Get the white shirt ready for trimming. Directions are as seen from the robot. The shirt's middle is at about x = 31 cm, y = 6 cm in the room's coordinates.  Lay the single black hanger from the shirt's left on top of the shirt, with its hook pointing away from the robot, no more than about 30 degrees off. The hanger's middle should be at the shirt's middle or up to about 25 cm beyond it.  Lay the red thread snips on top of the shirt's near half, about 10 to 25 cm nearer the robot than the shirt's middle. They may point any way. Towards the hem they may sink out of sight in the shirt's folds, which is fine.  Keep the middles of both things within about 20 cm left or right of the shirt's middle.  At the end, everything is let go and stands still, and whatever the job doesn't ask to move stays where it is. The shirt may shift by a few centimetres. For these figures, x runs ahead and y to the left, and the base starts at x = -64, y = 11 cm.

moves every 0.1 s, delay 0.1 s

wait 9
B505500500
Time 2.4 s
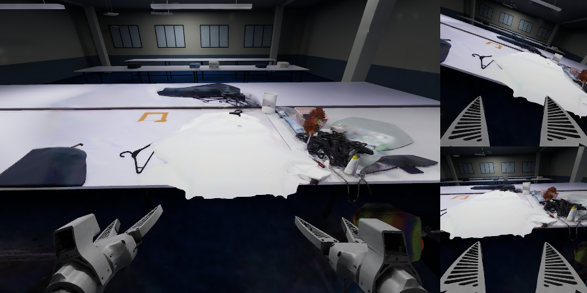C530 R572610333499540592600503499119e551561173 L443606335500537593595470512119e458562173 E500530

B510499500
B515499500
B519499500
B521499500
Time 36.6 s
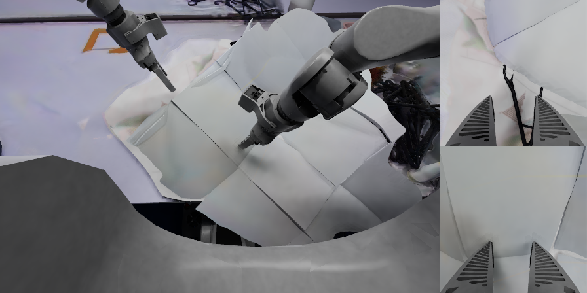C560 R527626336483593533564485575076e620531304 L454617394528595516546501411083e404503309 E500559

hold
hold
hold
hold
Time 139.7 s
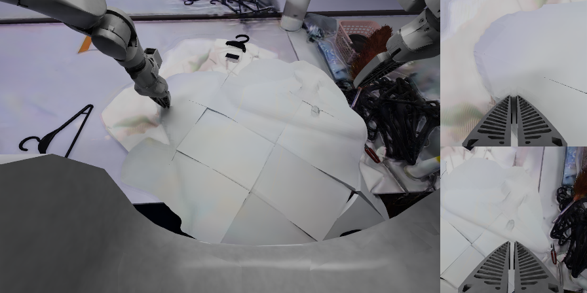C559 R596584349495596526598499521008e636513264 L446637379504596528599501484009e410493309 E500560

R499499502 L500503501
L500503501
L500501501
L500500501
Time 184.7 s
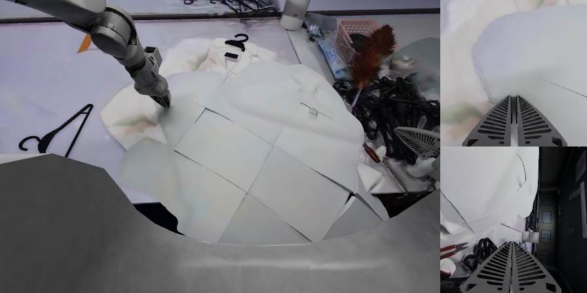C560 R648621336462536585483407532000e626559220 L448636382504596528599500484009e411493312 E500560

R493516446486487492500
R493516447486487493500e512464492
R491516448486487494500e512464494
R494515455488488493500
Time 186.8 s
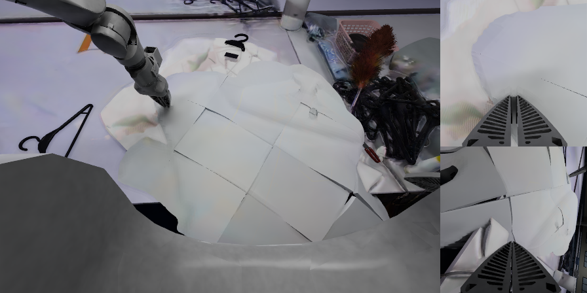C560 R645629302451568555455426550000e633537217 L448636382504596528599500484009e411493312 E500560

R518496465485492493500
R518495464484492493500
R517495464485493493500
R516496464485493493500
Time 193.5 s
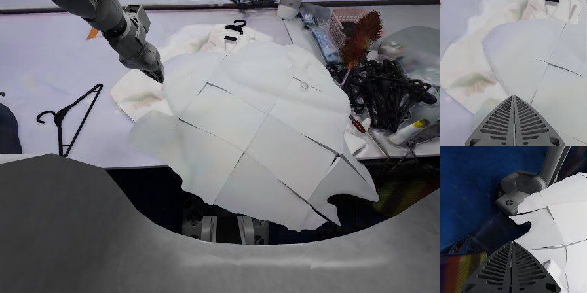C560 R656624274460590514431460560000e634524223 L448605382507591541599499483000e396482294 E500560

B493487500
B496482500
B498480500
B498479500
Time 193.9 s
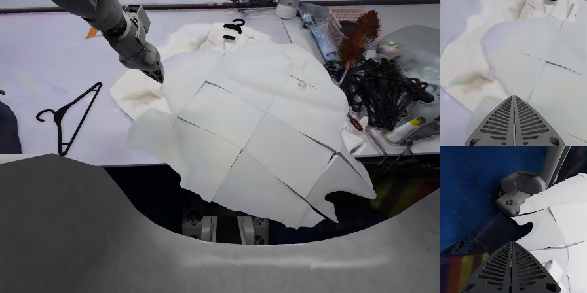C560 R656625272460590515431460560000e634525221 L449606380507591541599499483000e396483293 E500560

B498478500
B498478500
B498478500
B499478500
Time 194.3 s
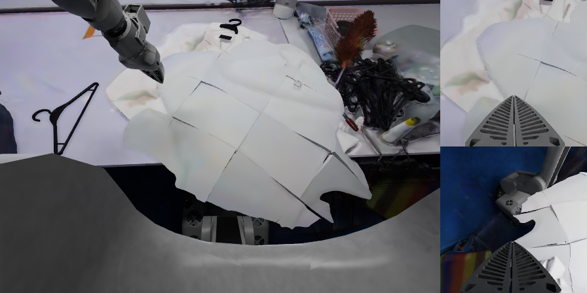C560 R657627270460590515431460560000e635527219 L450609379508591541599499483000e397485291 E500560

B499478500
B499478500
B499478500
B498478500
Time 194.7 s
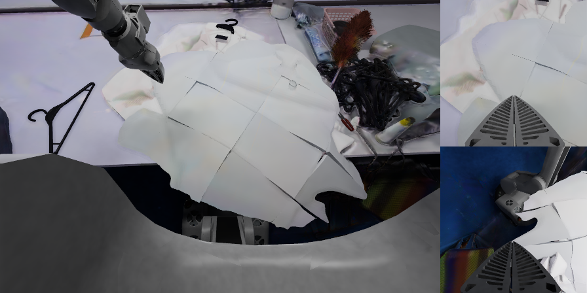C560 R654622272460590514430460559000e633521221 L446603379507591541599499484000e394480290 E500560

B498479500
B498479500
B498479500
B499479500
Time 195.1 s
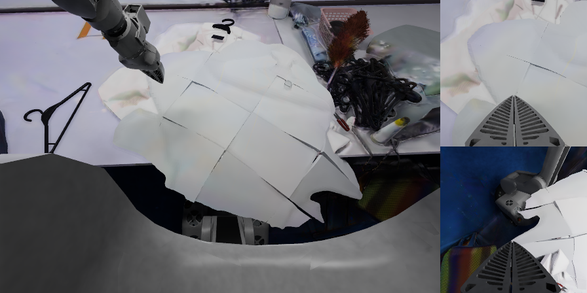C559 R657623271460590515431460560000e635522220 L450604380508591541599499483000e397481293 E500560

B499478500
B499478500
B499478500
B498478500
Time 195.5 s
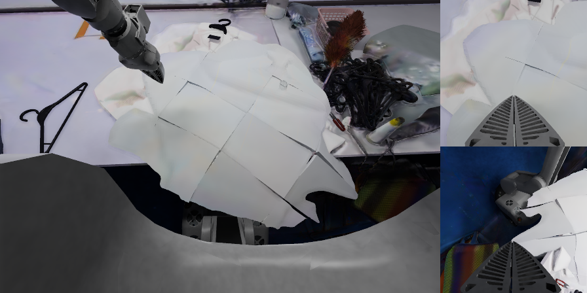C559 R659626270460590514431460560000e637525219 L451607378507591541599499484000e398483290 E500560

B498478500
B498478500
B498478500
B499478500
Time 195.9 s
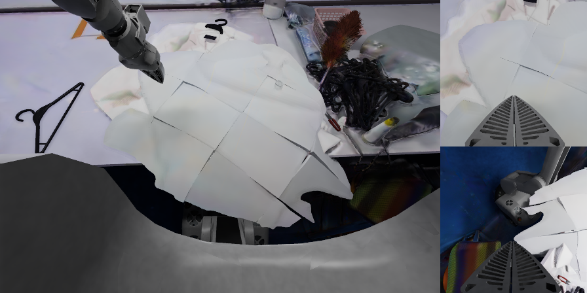C560 R655625272460590515431460560000e633525221 L448606381508591541598499483000e395483294 E500560

B499479500
B499479500
B499479500
B499479500
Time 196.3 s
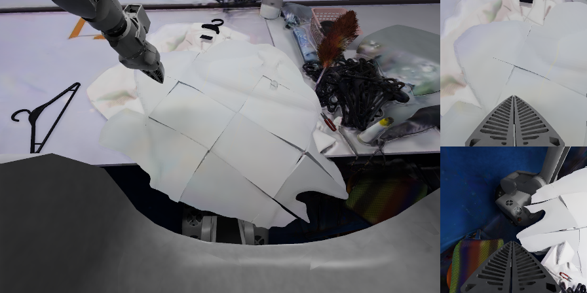C560 R659621272460590514430460559000e637520221 L451602379507591541599499484000e399479291 E500560

B498478500
B498478500
B498478500
B498478500
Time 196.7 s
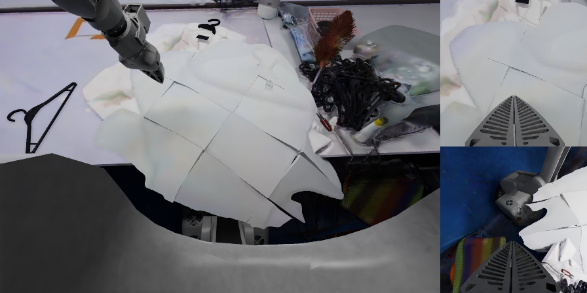C559 R653626272460590515431460560000e631526221 L446607381508591541599499483000e393484293 E500560

B499478500
B499478500
B499478500
B498479500
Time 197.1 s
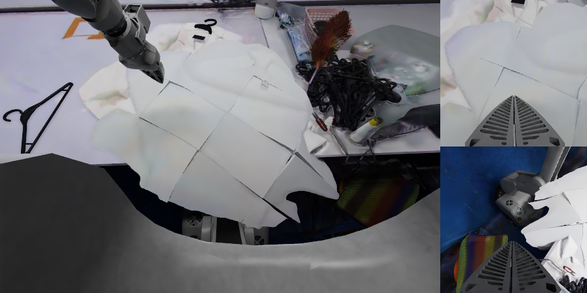C560 R656625272460590515431460560000e634525221 L449606381508591541599499483000e396483293 E500560

B498479500
B498479500
B498479500
B499478500
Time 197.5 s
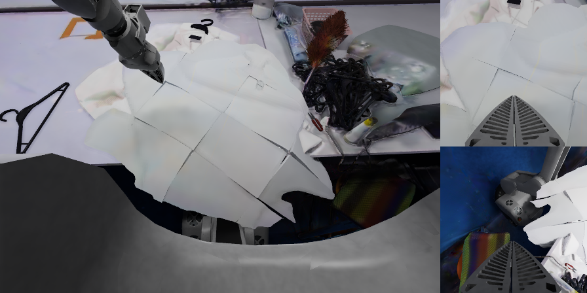C560 R657627271460590514431460560000e635527220 L449608379507591541599499483000e397485291 E500560

B499478500
B499478500
B499478500
B499478500
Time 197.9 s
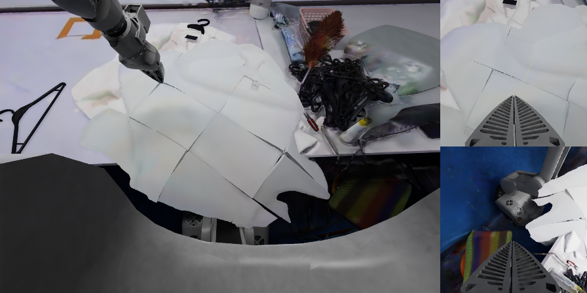C561 R654629267460590515431460560000e631529216 L447610377508591541598499482000e394487289 E500560

B498478500
B498478500
B498478500
B498479500
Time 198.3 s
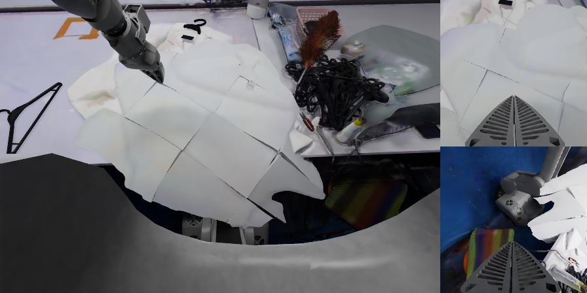C560 R657625279460590514431460560000e635525228 L449606386507591541599499484000e396483298 E500560

B499479500
B499479500
B499478500
B499478500
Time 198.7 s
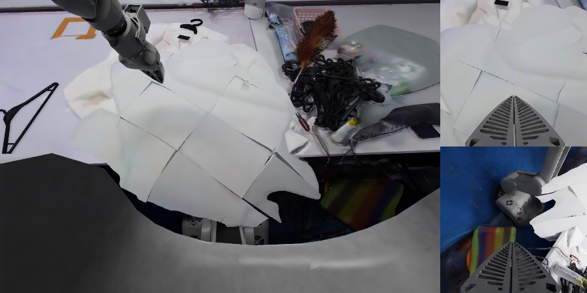C559 R656624273460590514430460559000e634524222 L447605379507591541599499484000e396482291 E500560

B498478500
B498478500
B498478500
B498478500
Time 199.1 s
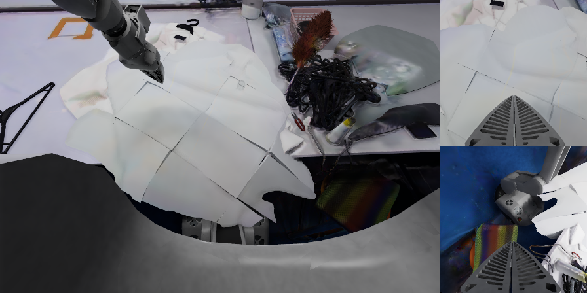C560 R659621273460590515431460560000e637520222 L452602382508591541599499483000e399479294 E500560

B499478500
B499479500
B499479500
B499479500
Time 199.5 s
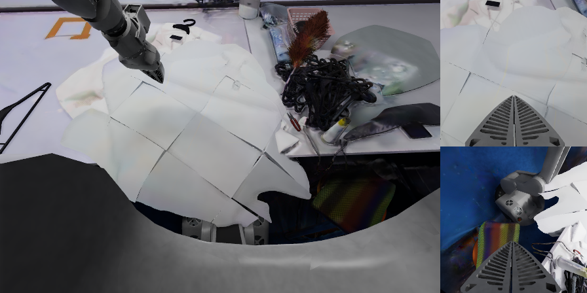C560 R656626273460590514431460560000e634525222 L448607380507591541599499484000e395483292 E500560

B498479500
B498478500
B498478500
B498478500
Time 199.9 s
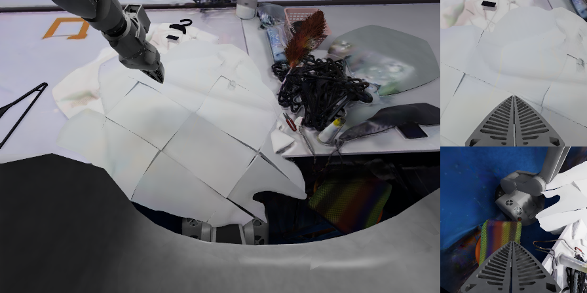C560 R656625272460590515431460560000e634525221 L449606380507591541599499483000e396483293 E500560

B499478500
B499478500
B499478500
B499478500
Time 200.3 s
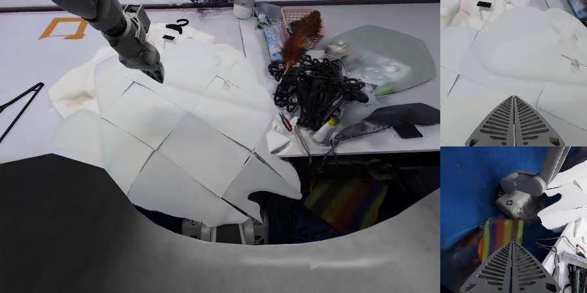C559 R656623274460590515431460560000e633523223 L449605383508591541599499483000e396481295 E500560

B499478500
B498479500
B498484500
B498489500
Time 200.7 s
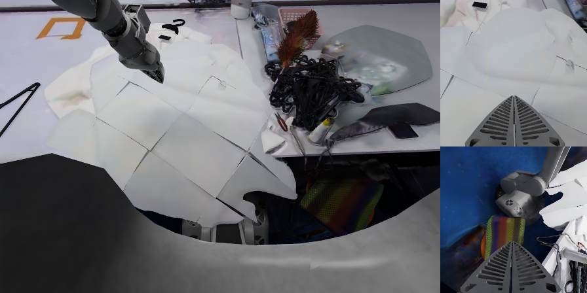C560 R652628271460590515431460561000e629527220 L445609381508591541598499482000e392486293 E500560

B498493500
hold
hold
hold
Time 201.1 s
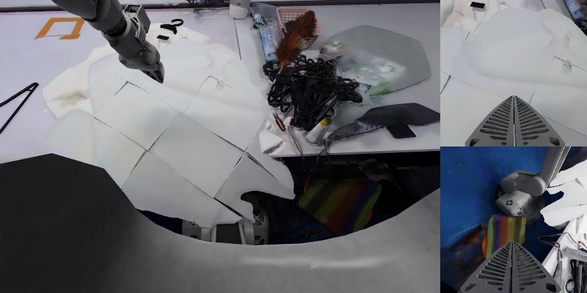C560 R651628271460590515431460561000e629527220 L445609381508591541598499482000e391486294 E500560

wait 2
R499501500e500500500
R498502500e499500498
R497504500502501500500e499501495
R496506501503502501500e498501491
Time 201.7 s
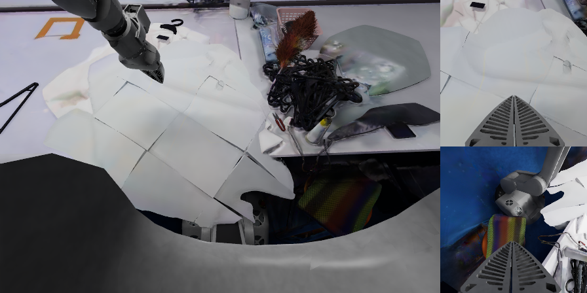C559 R654625273460590515431459560000e633524221 L447605381507591541599499484000e395482293 E500560

R496507502504503501500e497502489
R494509504505504501500e496503486
R493510505506505501500e495504482
R493511508507507501500e493504480
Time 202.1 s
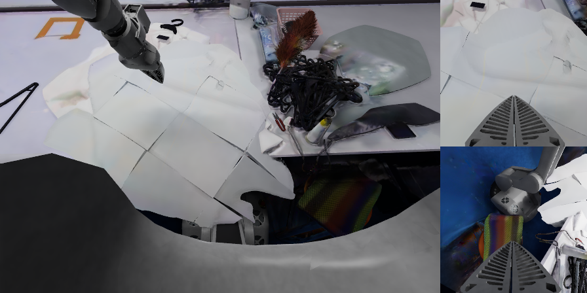C559 R652628273459589521435455561000e632524216 L447605381507591541599499484000e395482293 E500560

R493512510508509501500e492505478
R494512510508511501500e490506477
R495511511508512501500e489507476
R496512513508515502500e487508476
